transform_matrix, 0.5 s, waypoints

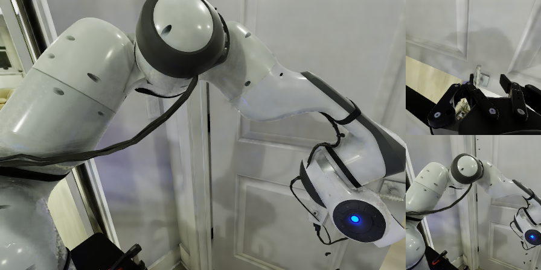R 651 -433 327, 90 -12 -43, 44 14 89, 59. Camera 9 -319 738, 75 53 -40, 57 -82 -3
matrix: 0.042 0.442 0.896 0.651 0.983 0.141 -0.115 -0.433 -0.177 0.886 -0.428 0.327; gripper: 0.059

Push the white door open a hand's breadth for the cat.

matrix: 0.165 0.463 0.871 0.665 0.971 0.080 -0.227 -0.478 -0.175 0.883 -0.436 0.306; gripper: 0.058
